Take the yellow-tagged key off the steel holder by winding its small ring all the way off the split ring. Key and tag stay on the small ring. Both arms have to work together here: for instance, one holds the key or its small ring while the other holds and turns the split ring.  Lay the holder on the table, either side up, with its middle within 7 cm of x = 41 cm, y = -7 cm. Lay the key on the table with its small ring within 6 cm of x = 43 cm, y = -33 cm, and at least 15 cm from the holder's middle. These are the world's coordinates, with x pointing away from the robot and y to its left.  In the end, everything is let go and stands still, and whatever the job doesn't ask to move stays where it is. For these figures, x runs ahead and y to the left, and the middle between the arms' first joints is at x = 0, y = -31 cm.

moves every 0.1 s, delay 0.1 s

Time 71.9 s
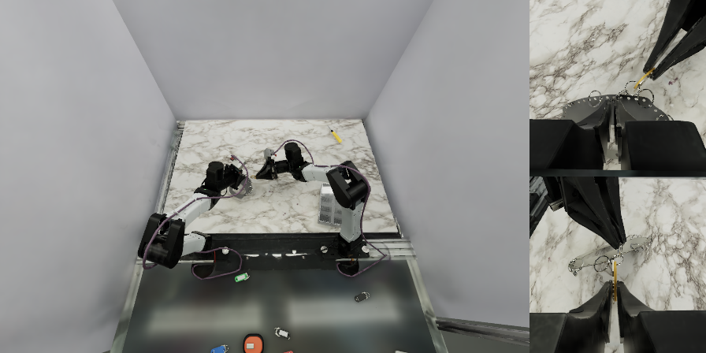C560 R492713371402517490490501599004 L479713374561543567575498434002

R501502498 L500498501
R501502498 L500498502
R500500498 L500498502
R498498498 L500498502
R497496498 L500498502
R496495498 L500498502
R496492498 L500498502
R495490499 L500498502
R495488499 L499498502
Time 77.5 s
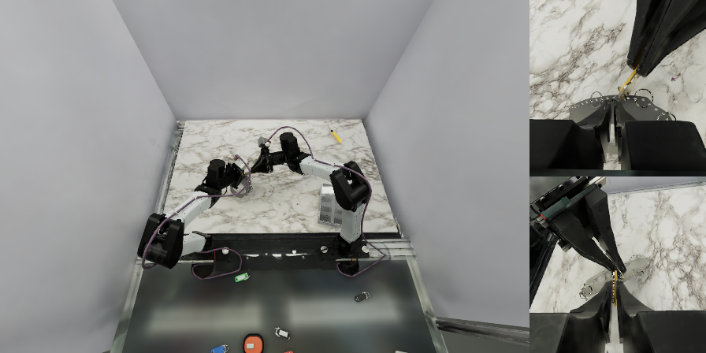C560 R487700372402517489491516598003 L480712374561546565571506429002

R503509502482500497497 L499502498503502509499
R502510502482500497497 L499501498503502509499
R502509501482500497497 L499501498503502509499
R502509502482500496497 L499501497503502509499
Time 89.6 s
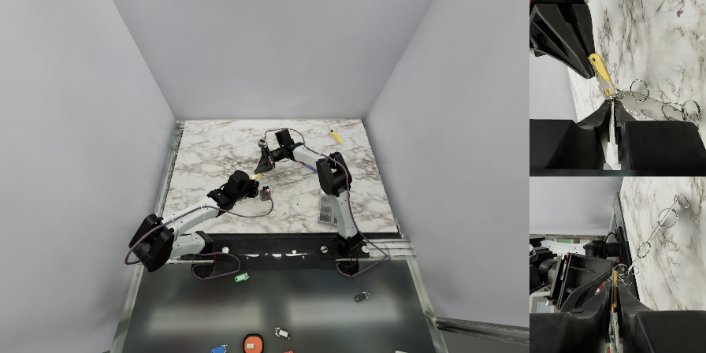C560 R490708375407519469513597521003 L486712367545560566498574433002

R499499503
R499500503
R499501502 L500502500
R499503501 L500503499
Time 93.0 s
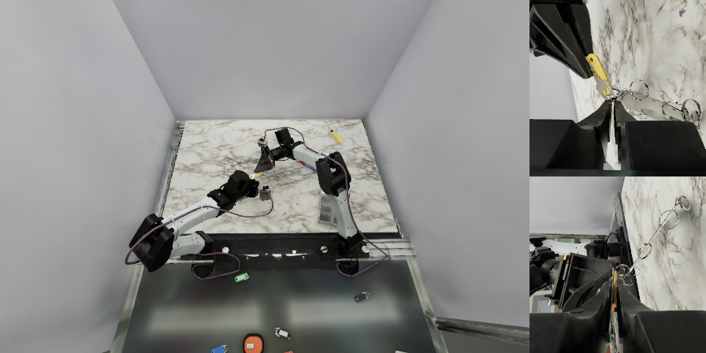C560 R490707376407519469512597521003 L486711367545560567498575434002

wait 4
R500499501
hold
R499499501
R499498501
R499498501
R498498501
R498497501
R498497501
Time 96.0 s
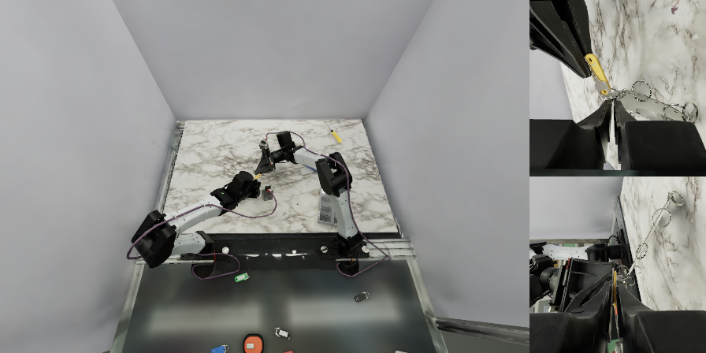C560 R490710376406518472514598516003 L486713366538564566500572430002

R500488501503509500498 L499493504501489499499
R499489501503509500498 L499494503500490499499
R499489502503507501498 L499494503501492499499
R499489502503505501498 L499494503501494498499
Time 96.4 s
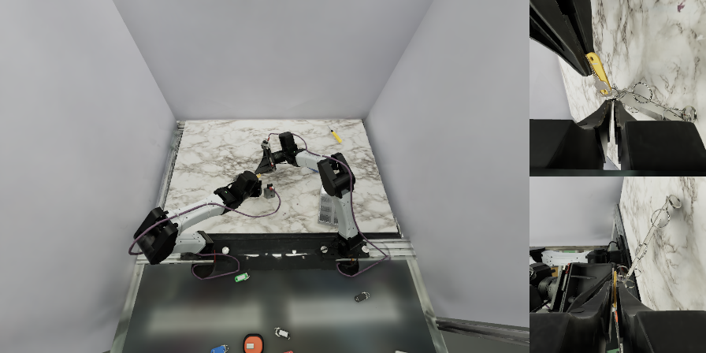C560 R491709376404519478515598516003 L486713366532566568504571430002

R499489501503504501498 L500494503502496498499
R499490501503504500498 L501495502502497498499
R499491500503504500498 L501496502501497499499
R499491500503503500498 L501496502
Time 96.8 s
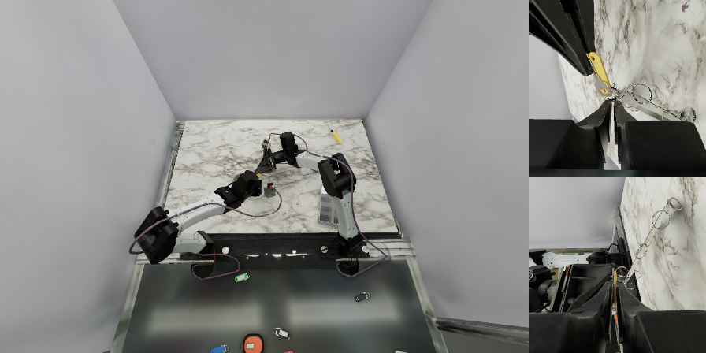C560 R491709376404518480515598516003 L486712367531565569506571430002

R499493501 L501497502
R499496499
R499499498
R499499498 L501502499
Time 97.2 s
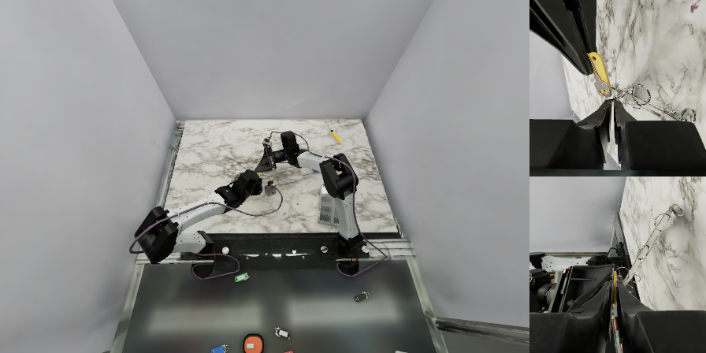C560 R491707377403519483516597519003 L485711368529564571509572431002

R499499498 L501502499
R499499498 L501502499
R499499498 L501502499
R499499498 L501502499
R500499498
R500499498
R500499498
R500499498
hold
R500499498
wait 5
R499499498 L500501499499501498499
R499499497 L500500499498501497499
R499498497 L500500499497501495499
R499497497 L500500499496501493499
R499496497 L499499500495500491499
R498494496 L499497500494500490499
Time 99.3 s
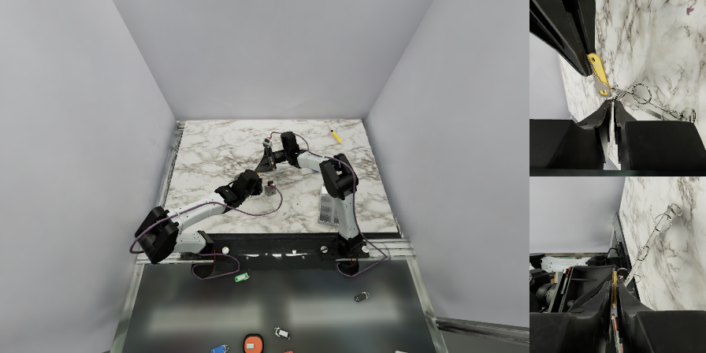C560 R491707377403519484516597518003 L486712367531565569509571430002

R498492496 L498496500493500489499
R498490496 L498494500492501488499
R498487497 L497491501491501487499
R498484497499499501498 L497488501489501486499
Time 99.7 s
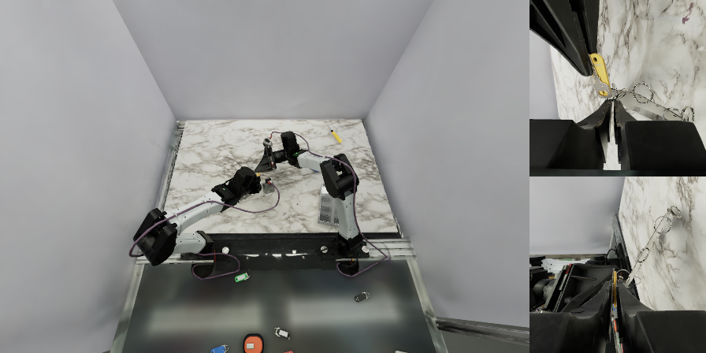C560 R491707377403520485517597518003 L486711368538565566515566426002

R498481498 L497485501489501486499
R498478498499500501498 L497484501488502486499
R498477498 L497482500489502486499
R497476498498500501498 L497481500490502486499
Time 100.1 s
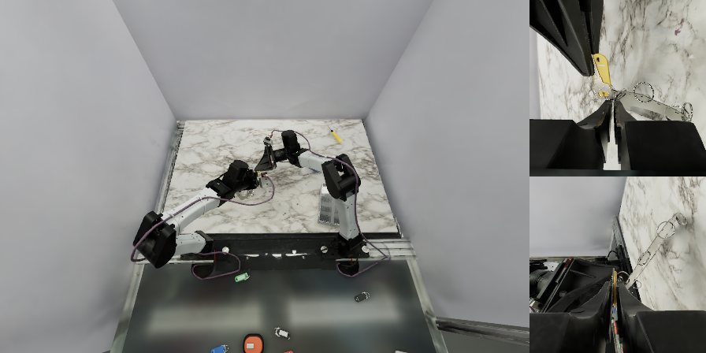C560 R491704377403520487518596520003 L486709368547567558521555419002

R499476497 L498481499491502487499
R500475497497500501498 L499480499492502487499
R504473496497501501498 L503478499493503488499
R507471497498502501498 L505476499493504488499
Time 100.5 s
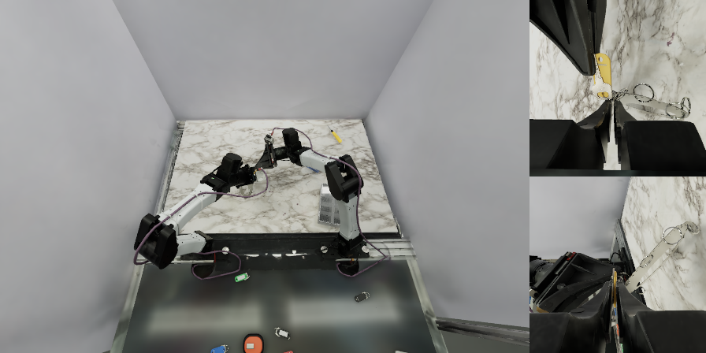C560 R491700378403521490519596520003 L487705369557565551524545414002

R511472496497503502498 L509476499493505488499
R514476495496504501498 L511479498493505489499
R515484494495504501498 L512487497492505491499
R515488494496503501498 L511490497492505493499
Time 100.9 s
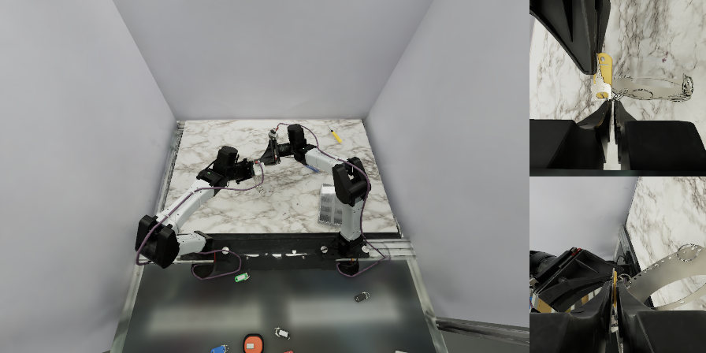C560 R495692378402520495519596520003 L490697369566560545525540412002

R515490494496503501498 L511493497493505494499
R516491494497504501498 L512494498494505495499
R518491494498504502498 L514494498495505495499
R519492494498504502498 L517493497495505496499
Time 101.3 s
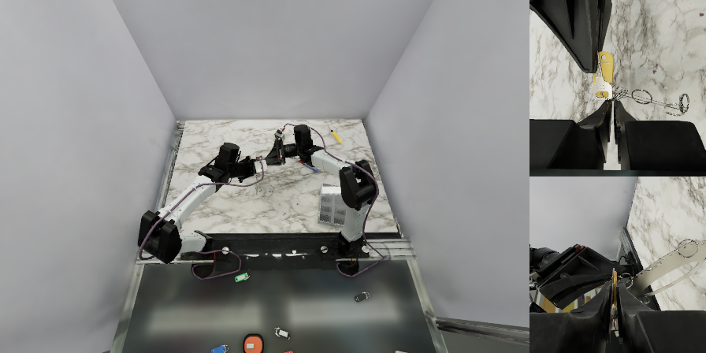C560 R500690377402521501521596517003 L495696368572558538521534408002

R521492494499504502498 L520493497496506496499
R522493495499504502498 L521493497497506497499
R522494495499504502498 L520494497497505497499
R522494495499504503498 L521495498498505498499
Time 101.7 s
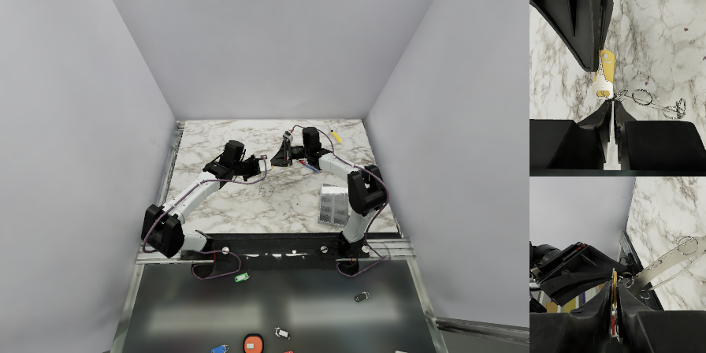C560 R507689375403522507523596515003 L501695367576557531516530406002

R520494496500504503498 L520495499498504498499
R520494498500503503498 L520495501499504498499
R519494500500502503498 L519496503499503499499
R518495501500502503498 L518497503500502499499
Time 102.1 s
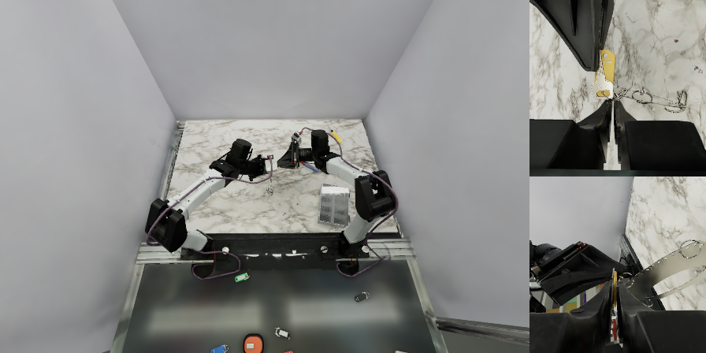C560 R514688374403522513523596513003 L508694367578557526511528405002

R519497500 L519499503499502499499
R519498500500500503498 L519500503499502500499
R518499502501500503498 L518501505
R517500502 L516503505499501501499
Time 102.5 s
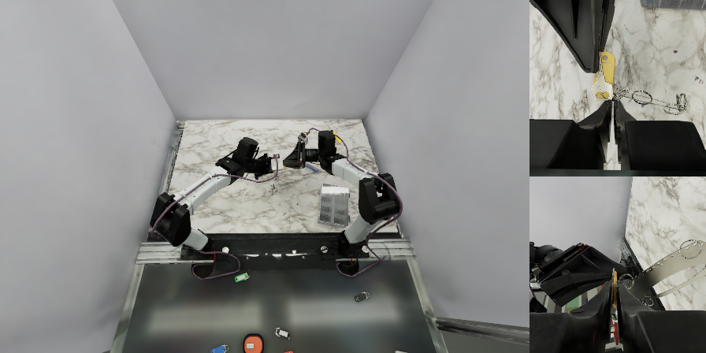C560 R521688375404521517523597511003 L515694368580556523507529404002

R513501502 L512505505
R509501502501498502498 L508505505
R503503503501498502498 L502506506
R498504505500497502498 L498508507
